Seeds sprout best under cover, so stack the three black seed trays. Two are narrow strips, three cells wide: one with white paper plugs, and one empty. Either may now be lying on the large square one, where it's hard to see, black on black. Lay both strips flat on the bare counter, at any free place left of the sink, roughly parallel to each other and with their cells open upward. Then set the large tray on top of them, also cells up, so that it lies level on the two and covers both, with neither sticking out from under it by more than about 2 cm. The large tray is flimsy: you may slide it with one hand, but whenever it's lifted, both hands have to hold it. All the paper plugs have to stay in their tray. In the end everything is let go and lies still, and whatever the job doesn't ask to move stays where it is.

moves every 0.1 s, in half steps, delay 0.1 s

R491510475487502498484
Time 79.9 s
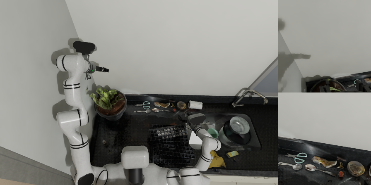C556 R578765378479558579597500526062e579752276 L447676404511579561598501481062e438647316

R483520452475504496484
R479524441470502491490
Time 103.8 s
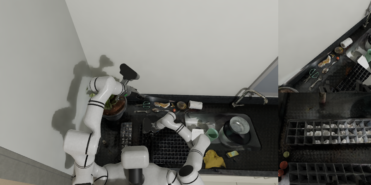C556 R510799352461592501501499600043e581730313 L501692373542581541570500428062e457634287

R548500493500528500500 L513552483500510500483
R558502494502530500500 L518568474496512503489
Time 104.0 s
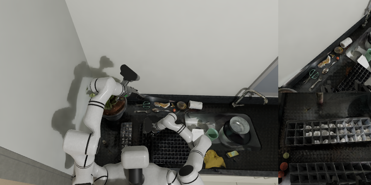C556 R514799351462592505511499599043e585731310 L502697372543581540567501426047e456634287

R550502495502526500500 L522566476498514502500
R542502495500522500500 L518564478498514502500
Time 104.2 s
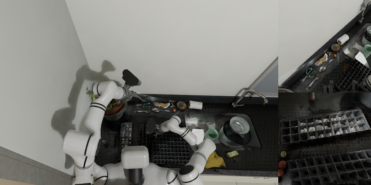C556 R519799350462592509521499598043e589732306 L504703370544582537563501422045e457634286

R542500495500524502500 L517566479498512502500
R544500494502526502500 L517570481498512502500
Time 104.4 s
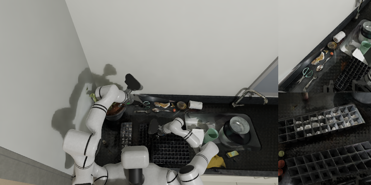C556 R523799350463592513529499596043e592733302 L506709368545582535559502419045e457634287

R544502494500524500500 L515570479496512503500e491504520
R540502495500522500500 L513568479496512503500e490504524
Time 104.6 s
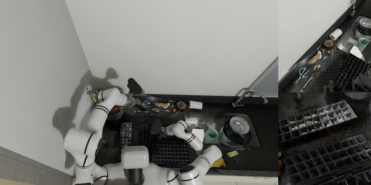C556 R527799349464592516538499593043e594733298 L509717366546583532555502416045e456634289

R542500495500524500500 L513568481498512502500
R540502495500524500500 L513566481496512503500
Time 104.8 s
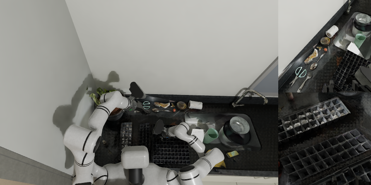C556 R531799349465592519546499589043e596734294 L510723364547583530551502414045e456635291

R540502495502524500500 L515570479496512503500
R539502493500524500500 L515572479498512502500
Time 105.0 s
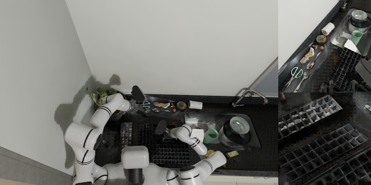C556 R535799349467592523554499584043e598734291 L512729362548583527546502411045e456636294

R539500493500524500500 L512570477496512503500
R540500495500524500500 L511570480496512503500
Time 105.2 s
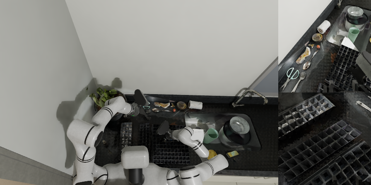C556 R539798348469591525561499579043e599735287 L514736360549584524541502409045e456637298

R541502493500524500500 L513572479497512505500
R539502493500524500500e501512461 L513572479497512505500
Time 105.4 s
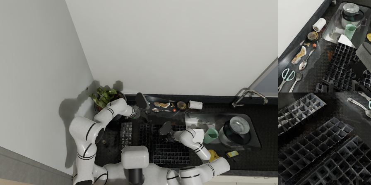C556 R543798348471591528568499574043e600735283 L516743358549584521537502407045e457639301

R539502493500524500500e499514462 L513570479498512502500
R537502491500524500500 L510574478496512503500
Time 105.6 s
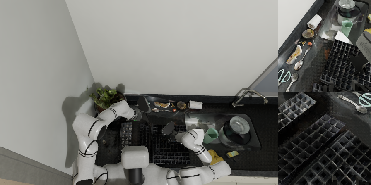C556 R547798347473591531574499567043e600736280 L518749356550585519532503405045e458642305

R537502491500524500500 L510572478497512505500
R537502493500524500500 L513570479497512505500
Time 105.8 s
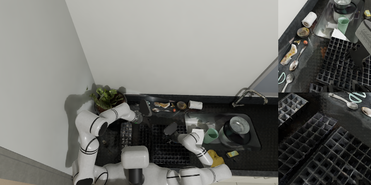C556 R551798346476591533580499560043e600737276 L519756354549586516527502404045e459645310

R537500493500524500500 L515570479496512503500
R535500492500524502500 L515570479498512502500
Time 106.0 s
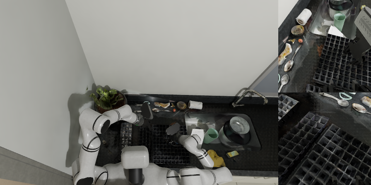C556 R555798346479591535585499553043e600737273 L521763352550586513522502403045e460649314

R537502491500524502500 L513572479499512504500
R539502493500524500500 L515572479497514505500
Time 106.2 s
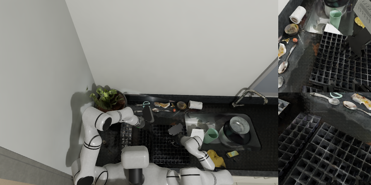C556 R559798345482591537589499545043e600737270 L523770350549586511518502402045e461654317

R537500493500524500500 L515570479496514503500
R537500493500524500500 L514570477498514502500
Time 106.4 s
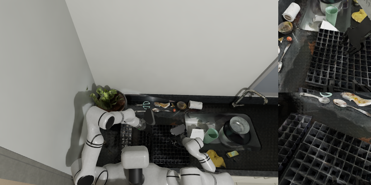C556 R563798345485591539593499537043e600738268 L525776348549587508513501401045e462659321

R539502493500524500500 L514574475499514504500
R537502493500522502500 L514572475497514505500
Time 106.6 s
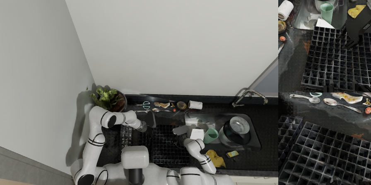C556 R566798344488591540595499531043e600738266 L526781347549587506509502400045e464663323

R537502491500522502500 L514568475496514503500
R535500494500522500500 L514562477498512502500
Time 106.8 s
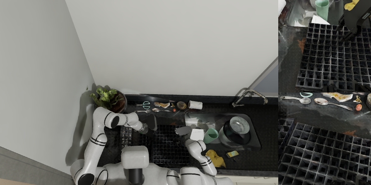C556 R570798344491591541597500523043e599738264 L528788345548588503504501400045e466668325

R530500495500518500500 L513554479498510502500
R522500496500514500500 L509544482498510502500
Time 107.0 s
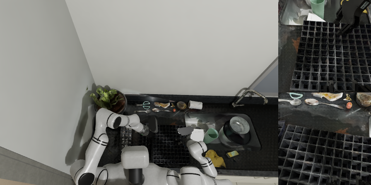C556 R574798343494591542599500514043e599738262 L529795343547588501500501400045e468674326

R513502496500510500500 L506528487498506502500
R516500497500510500500 L501514492
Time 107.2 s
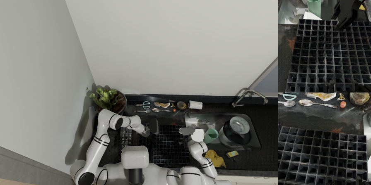C556 R576798343496591542599499510043e599739261 L530798342547588499497500400045e469677327

R520500496500512502500 L500504498
R520502496500510500500 L498502500
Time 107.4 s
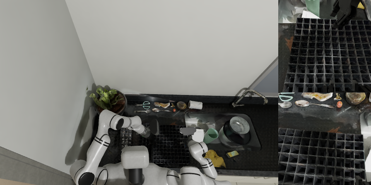C556 R577798343497591542600500507043e598739261 L530798342547588499497500400045e470677327

R515502495500508500500
R511502496500508500500
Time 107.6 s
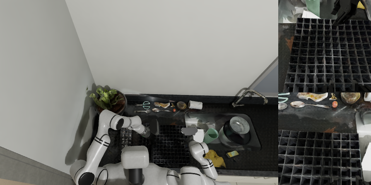C556 R580798342499591542600500503043e598739260 L530798342547588499498500400045e470677327

R512502498500508500500
R512500498500506502500
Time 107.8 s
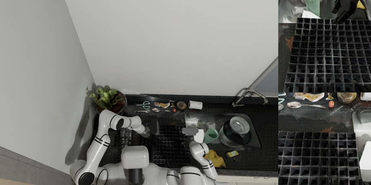C556 R581798342500591542600500501043e598739259 L530798342547588499498500400045e470677327

R512500498500506502500
R509502496500506500500e491508497
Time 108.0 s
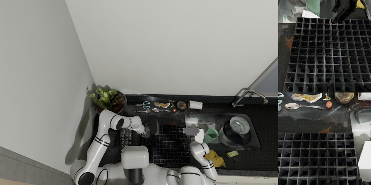C556 R582798342500591542600500498043e598739259 L530798342547588499497500400045e470677327

R506502499e492508501
hold
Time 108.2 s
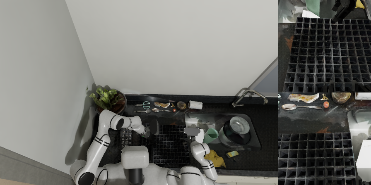C556 R583798342501591542600500497043e597739258 L530798342547589499497500400045e470677327

hold
hold
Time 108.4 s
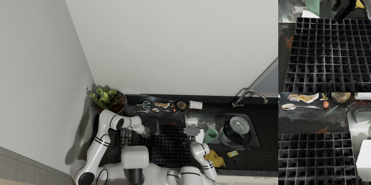C556 R583798342501591542600500497043e597740259 L530798342547589499497500400045e470678326

R500514522 L524510498
R500524545 L546522496
R494530556 L557530492
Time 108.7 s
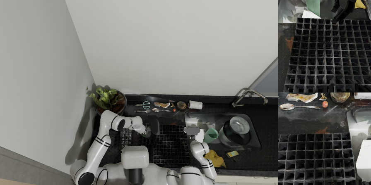C556 R583800346502591542600500496043e596741262 L534800342547588499498500400045e473680325

R495530552 L551532491
R495526541 L545526492
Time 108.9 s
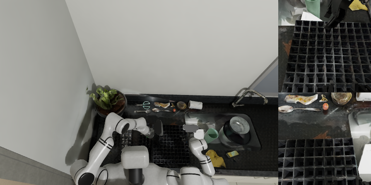C556 R583803350501591542600500496043e596742265 L538802342547588499498500400045e477683323

R496512523 L525516493
R496516511 L511518496
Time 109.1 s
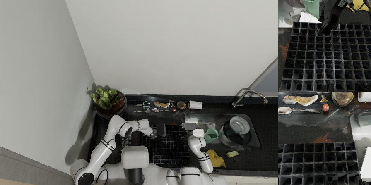C556 R583805354501591542600500496043e595743268 L543805341546589499497500400045e480687322

R497524507 L504524499
R497526505 L504526497
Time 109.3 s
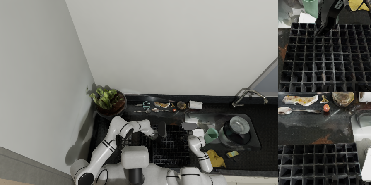C556 R583807355501591542600500497043e594743268 L543807341547589499496501400045e481689321

R498516502 L502518498
R499512496 L498514500
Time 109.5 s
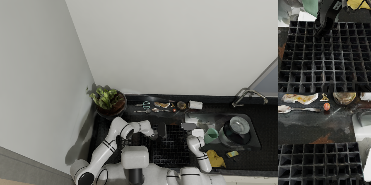C556 R583809355501591542600500497043e594744268 L544809341546589499497500400045e481690321

R499512492 L494512503
R498512490 L492512501
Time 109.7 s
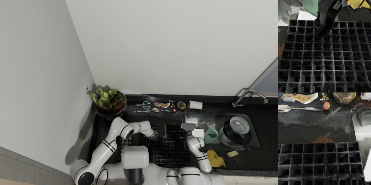C556 R583810354501590543600500497043e593744267 L543810341546589499497500400045e481692321

R499510492 L494512501
R499508494 L496510501
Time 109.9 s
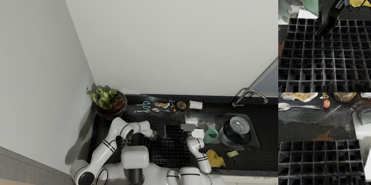C556 R583811354501591542600500497043e593744266 L543811341546589499497500400045e481692322

R500510500 L498508500
R499512504 L500508502
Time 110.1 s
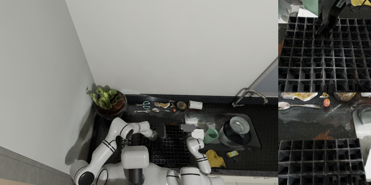C556 R583812353501591542600500496043e592745266 L543812341546589499497500400045e481693322

R498506502500498500470 L500506500500498500468
R496502501500498500470 L500502498500498500467
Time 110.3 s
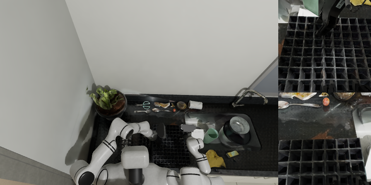C556 R583813354501591542600500497033e592745266 L542812341546589499497501400034e481694322

R500500500500500500480 L500500498500500500479
R500500500500500500480 L500500498500500500482
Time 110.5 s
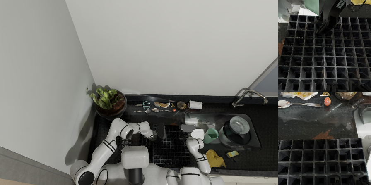C556 R583813354501591542600500497033e592745266 L542813341546589500497501400031e481694322

R500500500500500500480 L500500498498500498482e493502505
L500500498498500498482e491502506
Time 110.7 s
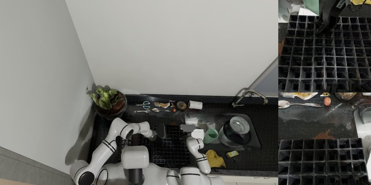C556 R583813354501591542600500497033e592745266 L542813341547589499497501400031e480694322

hold
hold
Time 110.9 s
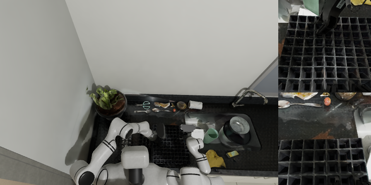C556 R582813354501591542600500497033e592745266 L542813341547588499497501400031e480694322

hold
hold
R500482500 L500482500
